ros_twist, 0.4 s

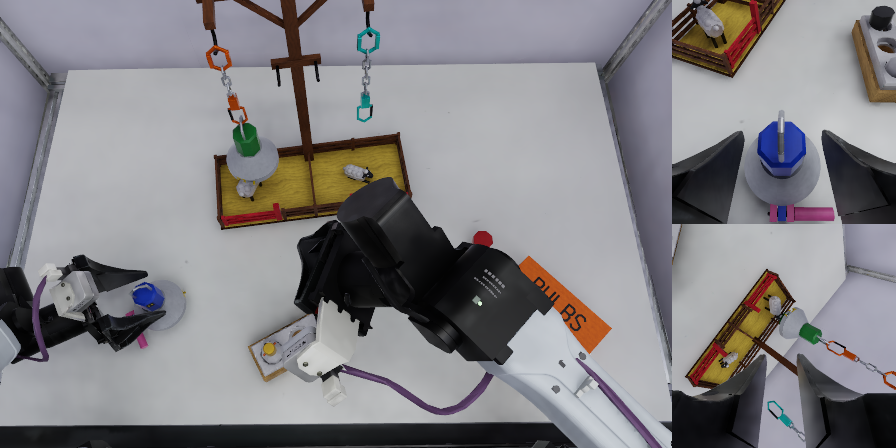R 262 3 308, 16 69 -70, 33 64 70, 28. L 271 275 99, 49 -86 -18, -87 -50 2, 70. Camera 68 -35 899, 37 2 -93, 0 -100 -2

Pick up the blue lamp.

right_twist: {linear: {x: 0.000, y: 0.000, z: 0.000}, angular: {x: 0.00, y: 0.00, z: 0.00}}
right_gripper: {position: 0.028}
left_twist: {linear: {x: 0.000, y: -0.004, z: -0.029}, angular: {x: -0.02, y: 0.00, z: -0.02}}
left_gripper: {position: 0.070}
